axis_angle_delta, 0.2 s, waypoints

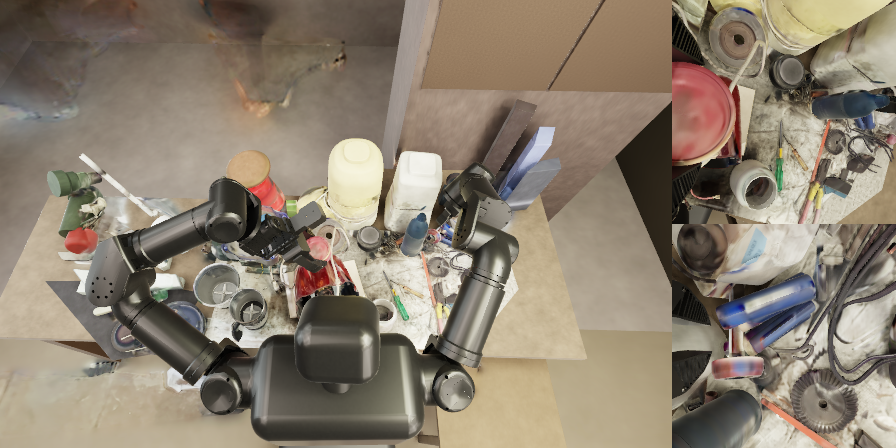R 547 -376 110, 4 18 -98, -62 77 12, 21. L 330 48 328, 21 -48 -85, -92 -39 -1, 77. Camera -88 2 1229, 49 0 -87, -1 -100 0

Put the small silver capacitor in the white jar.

right position: 0.2 0.1 -0.2; rotation: 0.17 0.15 0.98 3.1; gripper: 2.0
left position: 0.0 0.0 0.0; gripper: 6.0
